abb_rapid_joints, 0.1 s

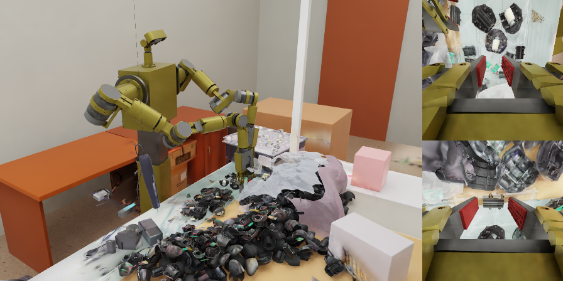R joints -38 112 -154 44 31 -87 -97, 545 -86 21, 10 -4 -99, -42 -91 0, 53. L joints -145 -106 148 -58 -49 94 49, 492 51 92, -8 -18 -98, -94 33 2, 27. Camera 941 -1679 874, -32 88 -34, 94 34 0
T_ROB_R: MoveAbsJ [-38.4,111.9,-154.5,43.9,31.3,-86.7,-96.7], vmax, fine, tool0;
T_ROB_R: g_MoveTo 52.7;
T_ROB_L: MoveAbsJ [-145.3,-105.7,148.3,-57.6,-48.6,94.1,49.4], vmax, fine, tool0;
T_ROB_L: g_MoveTo 27.5;

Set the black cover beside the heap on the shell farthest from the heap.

T_ROB_R: MoveAbsJ [-38.1,112.5,-154.2,42.7,31.5,-86.6,-97.2], vmax, fine, tool0;
T_ROB_R: g_MoveTo 44.7;
T_ROB_L: g_MoveTo 29.0;
